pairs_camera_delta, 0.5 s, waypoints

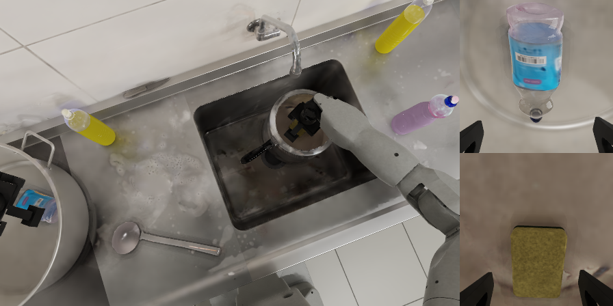R 272 -107 1144, -1 21 98, -73 -67 13, 68. L -534 123 732, -23 18 96, -29 93 -24, 88. Camera 1197, 0 -16 -99

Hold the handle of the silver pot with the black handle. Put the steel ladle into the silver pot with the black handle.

R: position x=-1 y=-1 z=-47 rotation rx=+0.2 ry=+0.1 rz=+0.6 grip=+1 | L: position x=+80 y=-18 z=-91 rotation rx=+6.5 ry=-0.7 rz=-1.5 grip=+2
